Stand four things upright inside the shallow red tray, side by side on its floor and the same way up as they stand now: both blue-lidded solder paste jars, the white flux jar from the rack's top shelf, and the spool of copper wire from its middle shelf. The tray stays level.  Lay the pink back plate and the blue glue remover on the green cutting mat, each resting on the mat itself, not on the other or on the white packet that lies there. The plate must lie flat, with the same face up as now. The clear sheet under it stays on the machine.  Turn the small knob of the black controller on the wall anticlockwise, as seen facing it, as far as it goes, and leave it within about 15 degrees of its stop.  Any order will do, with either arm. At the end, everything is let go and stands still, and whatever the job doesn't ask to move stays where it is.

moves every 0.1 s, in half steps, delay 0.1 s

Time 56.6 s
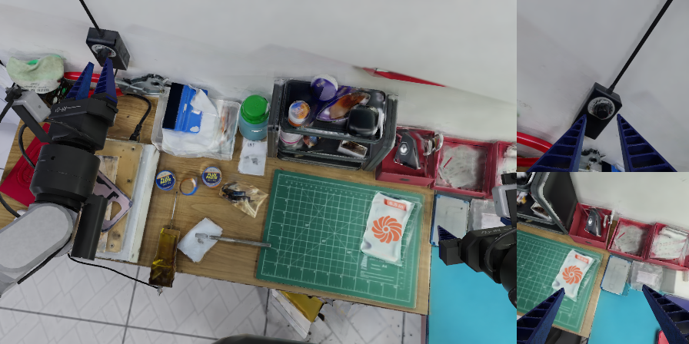C574 R591697284492582556599499514104e615657190 L440679351514500599586450488042e387658233

L503500512
L502502510
L501502506500500500494
L502502501500500500494
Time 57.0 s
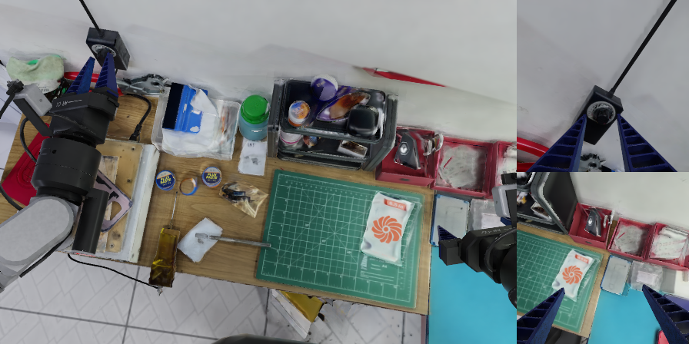C574 R591697284492582556599499514104e615657190 L440679353514500599586450488039e388658234

L502502500500500500488
L502502500500500500488
L500500500500500500488
L500500500500500502488
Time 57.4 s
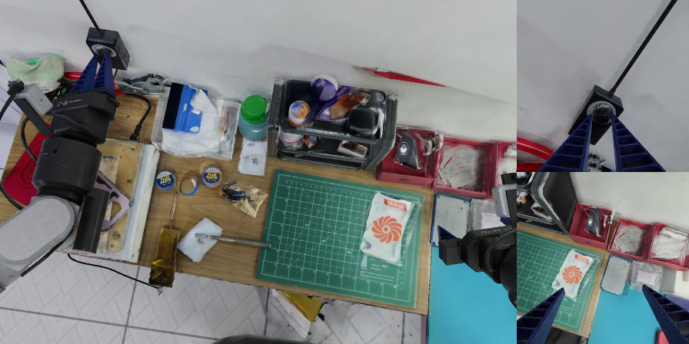C574 R591697284492582556599499514104e615657190 L440680353514500599585449488024e388658235

L500500500500500502488
L500500500500500500490
L498500500500500500491
L498500500500500500494
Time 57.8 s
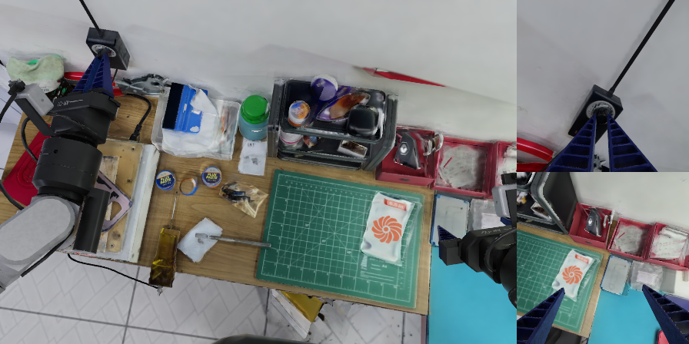C574 R591697284492582556599499514104e615657190 L440679353514500599586450488016e388658235

L500500500500500500494
L500500500500500500504
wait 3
L498500500495500470500
L498500500490500441500
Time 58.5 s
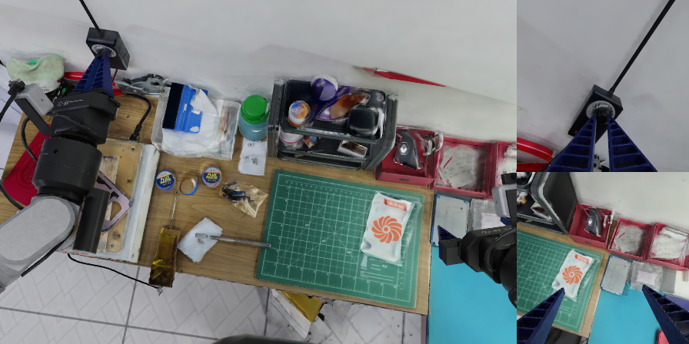C574 R591697284492582556599499514104e615657190 L440679353514500599581442489016e389660233

L498500500490500432500
L498500500490500432500
L498500500490500432500e531552466
L498500500491498434500e537554467
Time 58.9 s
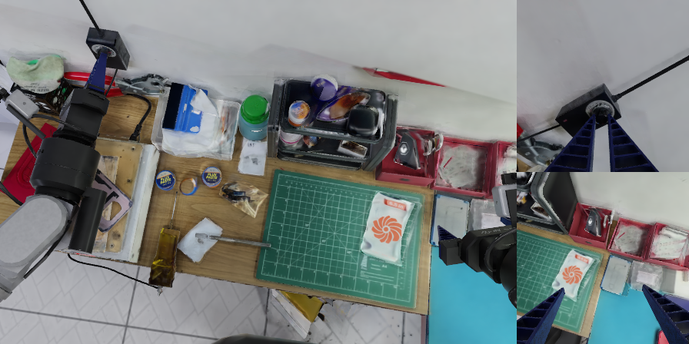C574 R591697284492582556599499514104e615657190 L440680353514500599548413493018e392665229

L498500499495498462504
L500500498500500490500
L502502500
hold
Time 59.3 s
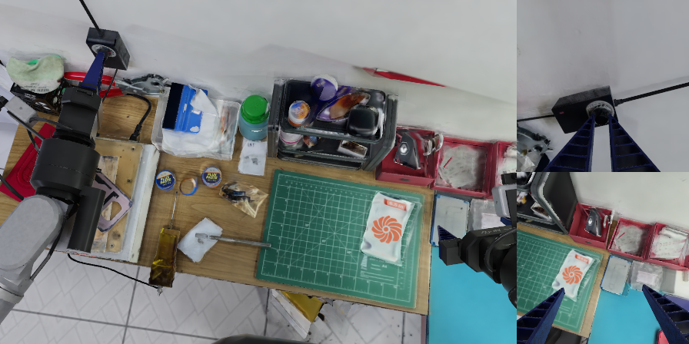C574 R591697284492582556599499514104e615657190 L440680353514500599527404496020e396672226

hold
hold
L502500500498500500517
L502500500498500500517
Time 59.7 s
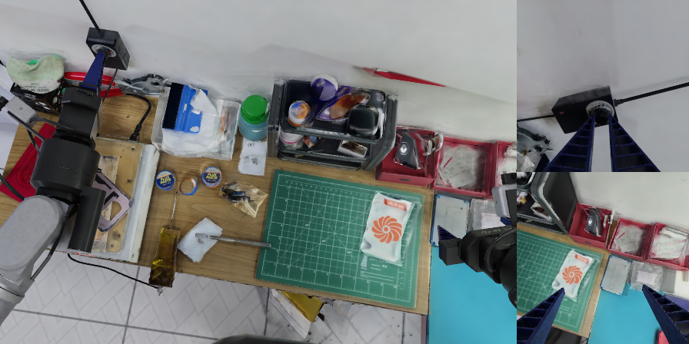C574 R591697284492582556599499514104e615657190 L440680353513500599527404496022e396672226

L502498500500500500511
hold
hold
hold
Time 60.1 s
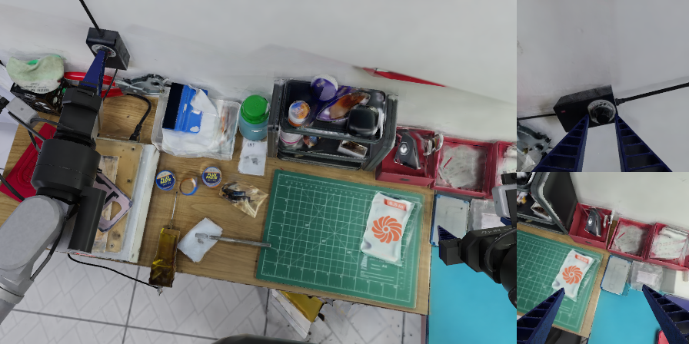C574 R591697284492582556599499514104e615657190 L440680353514500599527404497035e395671225

hold
L493502471497500503515
L488506441493500506515
L490508447493500504509
L491514461484498510507
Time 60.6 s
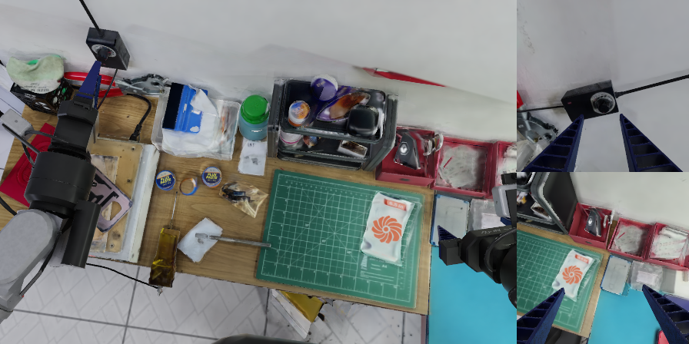C574 R591697284492582556599499514104e615657190 L438681345514504599529404500050e390665222

L486520464473496518506
L491524461470498521508
L491524463470498519505e467420524
L490524465470498519507
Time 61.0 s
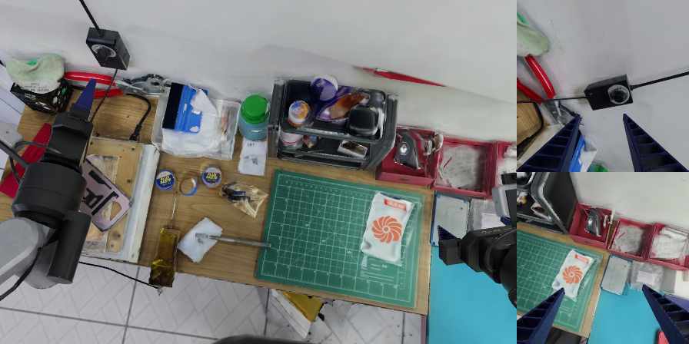C574 R591697284492582556599499514104e615657190 L435686338508527596542412521059e382649225

L490520467470498519505
L488520466470498521507
L488520466470498521505
L488522466470498521507
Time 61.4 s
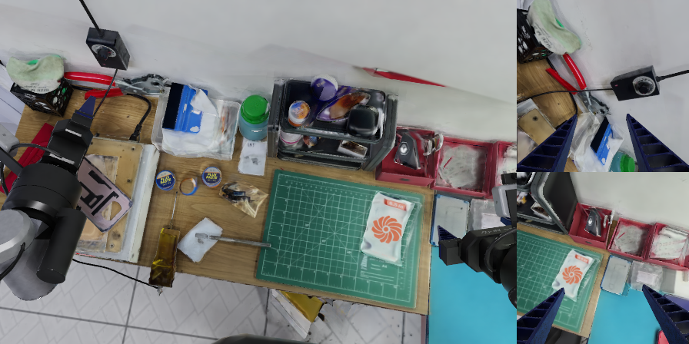C574 R591697284492582556599499514104e615657190 L432690332501546589552424539066e379636231

L488520468470498521505
L488520468470498519507
L486518468470498519505
L485518469470496521507
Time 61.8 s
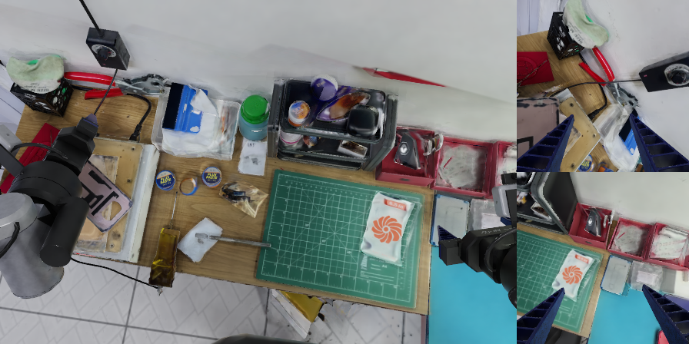C574 R591697284492582556599499514104e615657190 L429696323490567573562447557076e381630239

L485518471472496521505e514526532
L487520470470496519507
L485522469470496519505
L486518475473496518507
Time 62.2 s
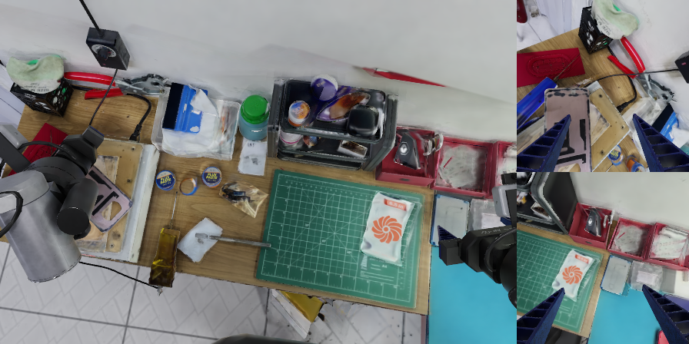C574 R591697284492582556599499514104e615657190 L425700316477579556567471568084e384633245

L488516476476496514505
L492512481482498510500
L494508491489498507500
L496508491491498506500
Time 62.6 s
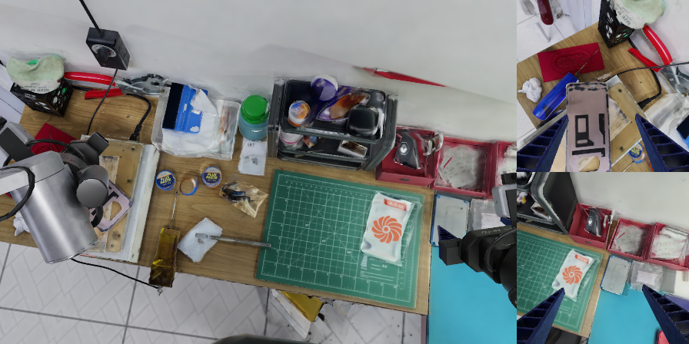C574 R591697284492582556599499514104e615657190 L424702313470584546568485572089e387636251

L493510489490498509500e508490519
L493510487489498507500e508484519
L492506492491498506500
L491506490491498506500
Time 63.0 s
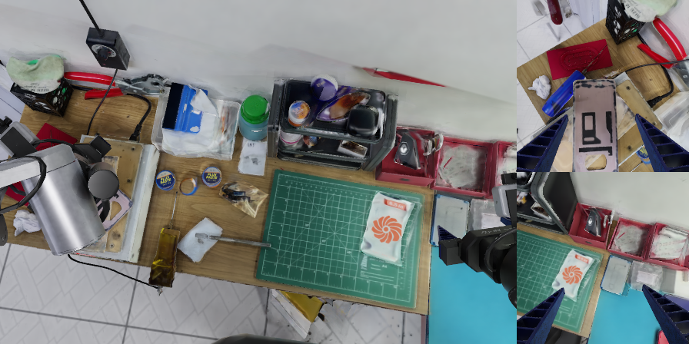C574 R591697284492582556599499514104e615657190 L422704310465585539568494573089e389635254

L495508489489500507500
L496506493493500506500e508484515
L497504497e502480510
L496502499
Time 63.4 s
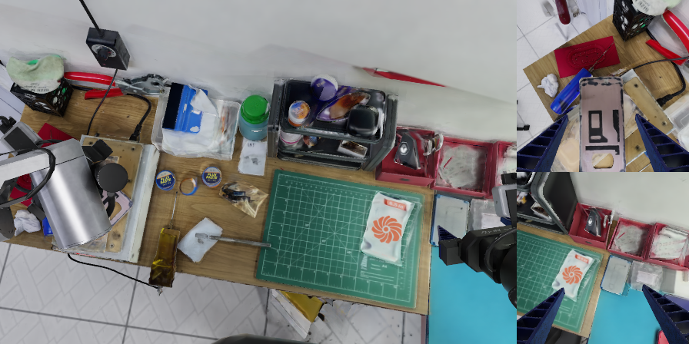C574 R591697284492582556599499514104e615657190 L422705309462586535568500574089e390635256

hold
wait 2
L500530500
L500552500
L499556494
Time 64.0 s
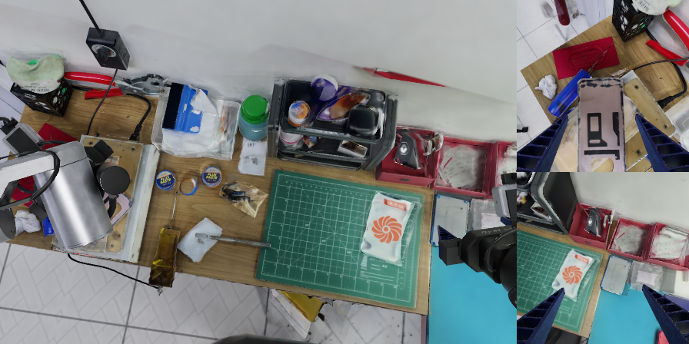C574 R591697284492582556599499514104e615657190 L422708309462585536568499573089e391635256

L499532496
L500522498e503496505
L498522500e503494505
L496512501
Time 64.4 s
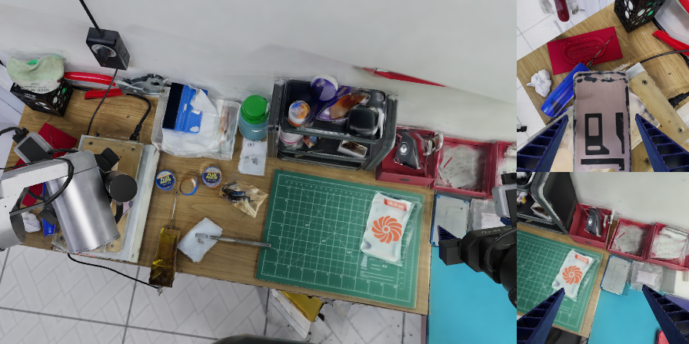C574 R591697284492582556599499514104e615657190 L422716309462586535568500573089e391638257

hold
L500500502500500500494
L500500502500500500494
L500500500500500500488
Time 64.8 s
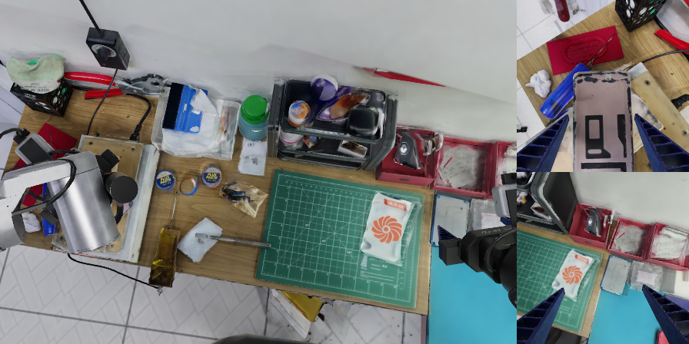C574 R591697284492582556599499514104e615657190 L422716309462586535568500574084e391638257

L500500500500500500488
L500500500500500500488
L500500500500500500488
L500500500500500500494
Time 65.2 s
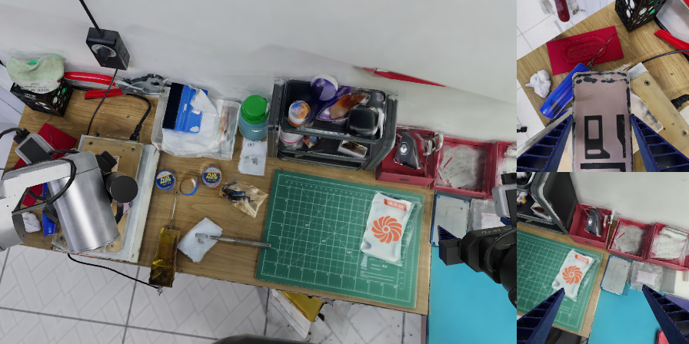C574 R591697284492582556599499514104e615657190 L422716309462586535568500574076e391638257

L500500500500500500494
L500488500500500500494
L500476500500500500504
L500466502
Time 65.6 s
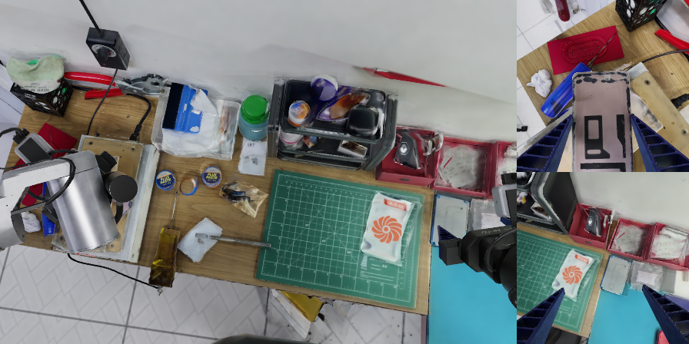C574 R591697284492582556599499514104e615657190 L422714308462586535568500574076e391637257

L500466502
L500480502
L500492502
Le500490502
